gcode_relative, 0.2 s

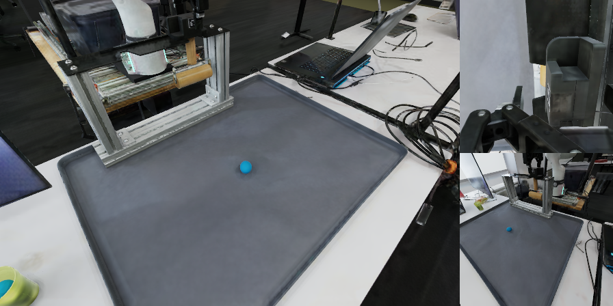R 366 -11 299, -1 1 -100, -100 5 1, 85. Camera 920 -361 487, -52 47 -72, 66 75 1

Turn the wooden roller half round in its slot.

G91 G1 X-0.2 Y-0.2 Z0.4 A-0.1 B-0.3 C0.0 S44.1
